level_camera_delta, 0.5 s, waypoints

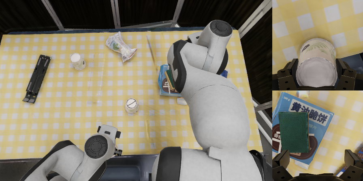R 256 842 353, 0 100 0, 94 0 33, 85. L -128 942 0, -3 100 -3, 97 2 -26, 57. Camera 1012, 0 96 29, 100 0 0

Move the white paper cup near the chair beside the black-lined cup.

R500500500500500500501 L498447501503499497499
